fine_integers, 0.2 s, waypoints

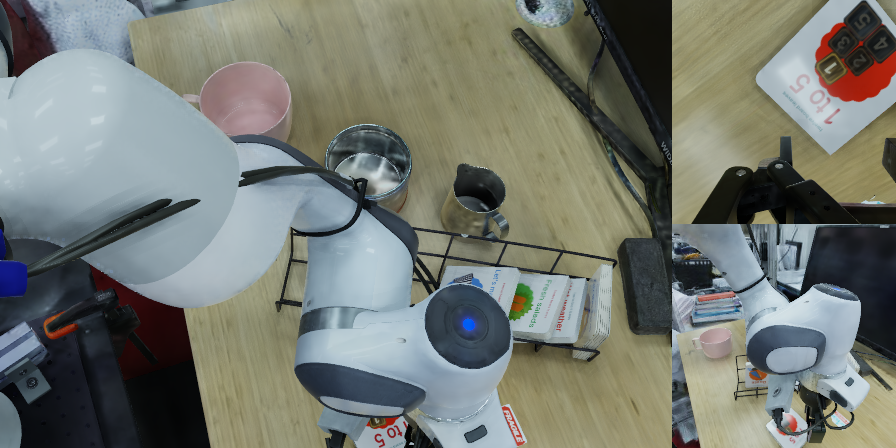R 500 -192 45, -1 1 -100, 68 74 0, 68. Camera 329 -344 957, 17 42 -89, 92 -38 0
49988,-19217,4470,-11382,-29167,-75,6816

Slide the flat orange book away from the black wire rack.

50886,-19847,2462,-11343,-29230,30,6837
